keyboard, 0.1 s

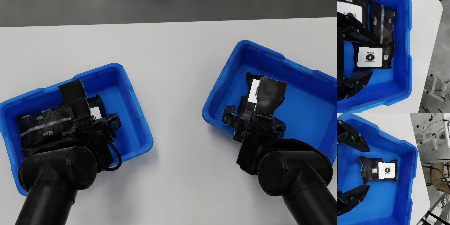R 204 983 345, 17 82 55, 96 0 -29, 92. L -189 999 326, -18 87 46, 93 0 36, 86. Camera 1024, 0 94 34, 100 0 0

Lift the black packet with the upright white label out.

R> r18 s1 i1 q2 x1 L> r1 x34
